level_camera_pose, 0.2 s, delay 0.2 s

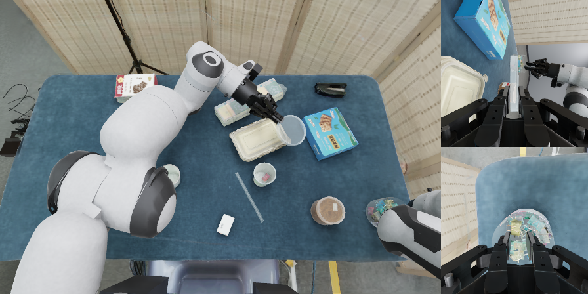R 527 732 55, 19 98 1, -98 19 -3, 22. L 174 673 348, 78 29 -55, 24 -96 -16, 12. Camera 821, 0 94 35, 100 0 0
R632683264519598501402519497022 L544668337578529445524404484012

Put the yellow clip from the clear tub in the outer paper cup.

R633689264520598501402520497022 L544668337578529445524404484000
